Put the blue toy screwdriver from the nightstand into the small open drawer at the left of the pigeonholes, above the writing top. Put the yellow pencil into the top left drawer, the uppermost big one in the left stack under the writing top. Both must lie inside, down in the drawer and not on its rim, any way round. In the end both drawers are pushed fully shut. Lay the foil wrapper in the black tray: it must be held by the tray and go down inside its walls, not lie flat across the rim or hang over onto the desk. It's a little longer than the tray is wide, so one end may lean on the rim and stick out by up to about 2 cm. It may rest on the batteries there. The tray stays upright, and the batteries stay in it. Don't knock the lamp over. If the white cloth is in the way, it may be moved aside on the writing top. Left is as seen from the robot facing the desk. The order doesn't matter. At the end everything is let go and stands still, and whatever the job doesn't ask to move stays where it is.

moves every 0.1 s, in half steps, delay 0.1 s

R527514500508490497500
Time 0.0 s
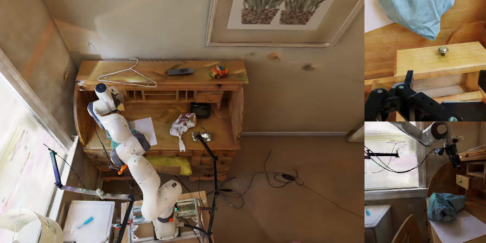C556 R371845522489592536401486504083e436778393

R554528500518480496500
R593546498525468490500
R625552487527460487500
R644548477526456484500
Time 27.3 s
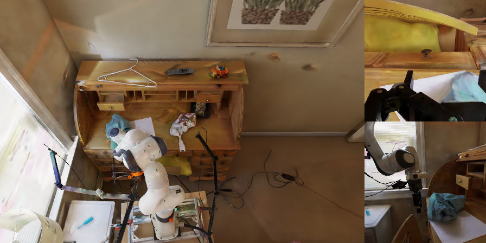C556 R409895452517597518402517506083e460755376

R375452472527486514500e506492488
R387452472524488514500e506494488
R403456471521490515500e507494490
R420462473518492514500e507494490
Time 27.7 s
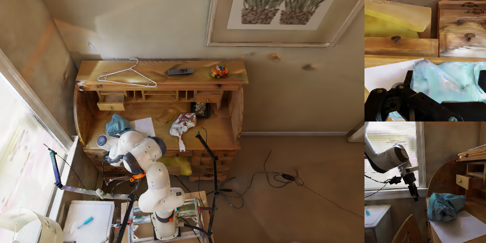C556 R390887448510594534400510502083e460754374

R438472476512492511500e505496494
R460482482507494508500e504498496
R479492489502496505500e503498499
R490498493
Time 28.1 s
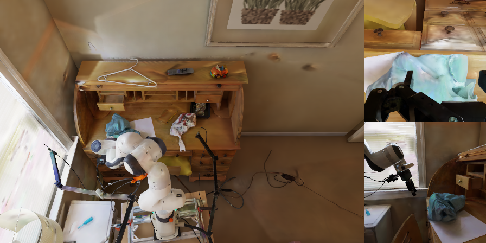C556 R382883446505592540400506499083e460754373

R496500494
R496502494
R496502494
R497502492
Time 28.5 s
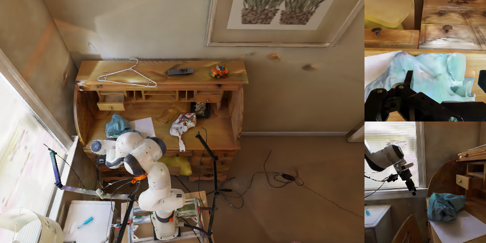C556 R382882446504592540400505499083e460754372

R499504493
R501504494
R503504495
R503504495
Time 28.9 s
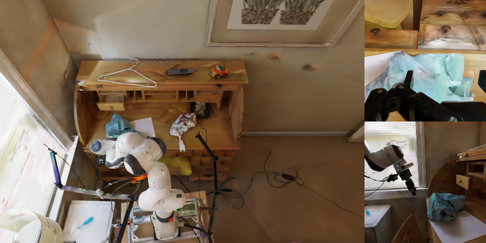C556 R381882446503592540400504499083e461753372

R502502496
hold
hold
hold
R492544507500500500493
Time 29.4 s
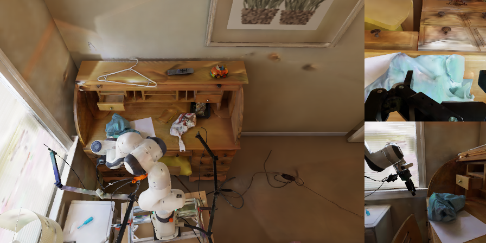C556 R382883445503592540400504499083e461754373

R483588516500502500493
R473638522502502501486
R460674529503504504493
R450694533504504504486
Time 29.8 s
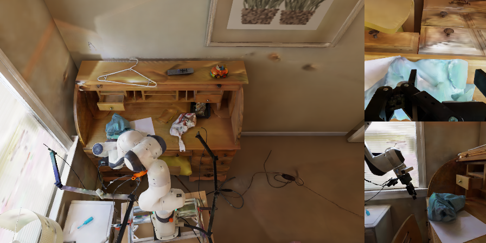C556 R382894447504591542400505497068e458760382

R446700535508506506493
R449694539511506505486
R451686543515506505493
R459666551518504505492
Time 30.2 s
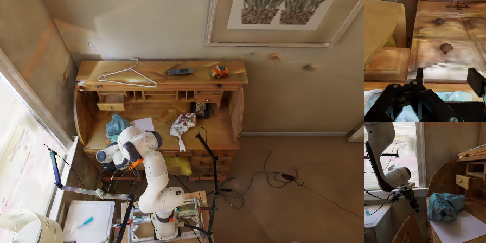C556 R378916449502590543400503498056e452773397

R463650555521504504500
R469626561518504505500
R475608563516504504500
R478586561513502502500
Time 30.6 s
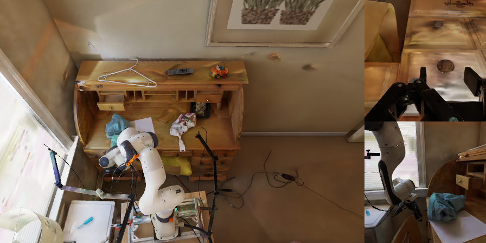C556 R375937455500587549400500499052e445789406

R483570556511502501500
R486550540509502500500
R486536527507500499500
R488526514507500499500
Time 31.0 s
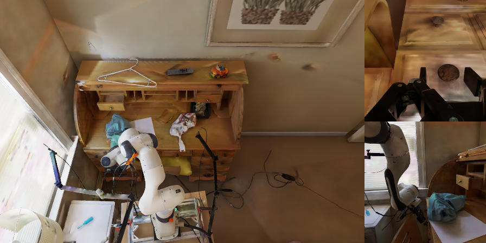C556 R374943461500587550400500500052e443797409

R490520511507498499500
R492520507507498499500
R494520508507498499500
R495520506
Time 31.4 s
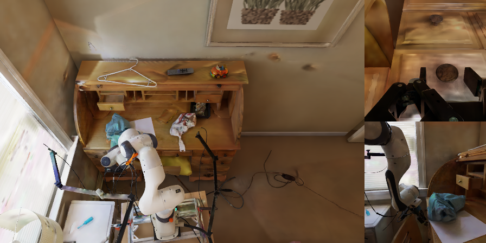C556 R373944462499586551400500499052e442798409

R496514504
R496508503
hold
R501498503
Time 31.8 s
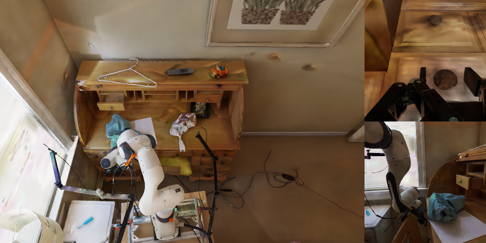C556 R372946462499585553400500499052e440800409

R504496502
R504496500
R504496497
R504496497
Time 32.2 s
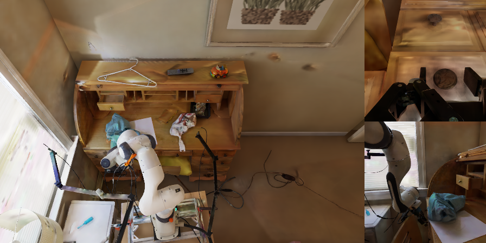C556 R372946462500585553400500500052e440800409

R504496497
R504496497
R504496497
R504496497
R504496497
R504496497
R504496497
R504496497
R503496499
R503496499
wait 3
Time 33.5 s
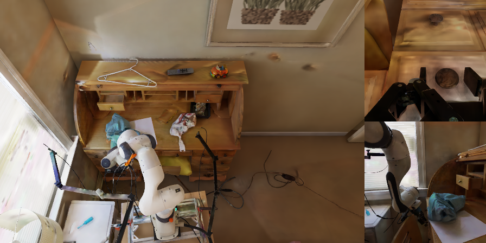C556 R373946462500585553400500500052e441800409

hold
hold
R498502499500500500460
R498502499500500500460
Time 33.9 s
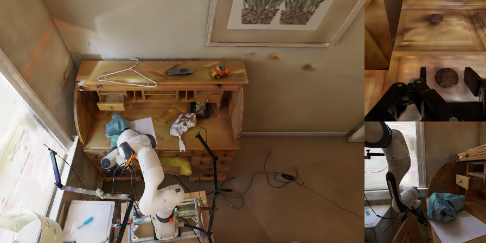C556 R373946462500585553400500500049e441799409

R500502500500500500460
R499502502500500500460
R500502500500502500468
R500502500500502500468
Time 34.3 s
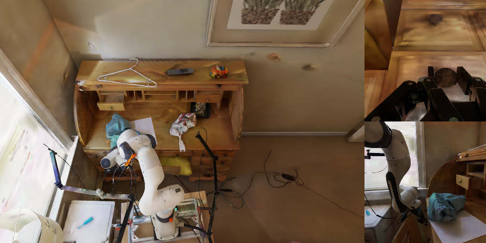C556 R373946462499585553400500499032e441799409

R502502501500502500468
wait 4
R501502485498502499490
R500502469
R499502444496502498490
R500502420494500499490
R501502393491500500490
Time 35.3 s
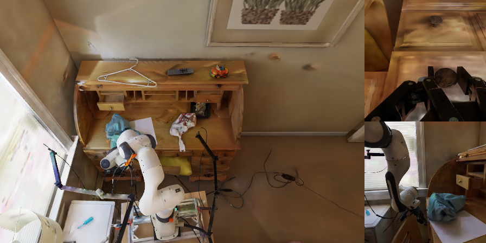C556 R373946459500585553400500501032e440798408

R501502375489498499490
R501502361489498499490
R501502357489498499490
R500502363489498499490
